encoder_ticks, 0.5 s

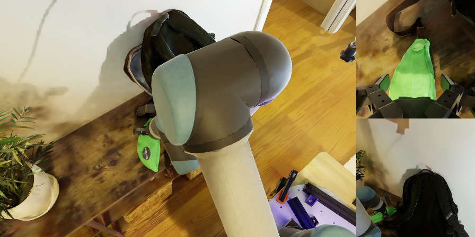R joints -191 -41 122 -196 -83 26, 591 52 353, 42 4 -91, -52 -81 -27, 85. Camera 191 240 1226, 38 -31 -87, -63 -78 0
-124,1580,3441,-179,1099,2342,85

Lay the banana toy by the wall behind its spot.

-121,1612,3413,-184,1098,2344,45
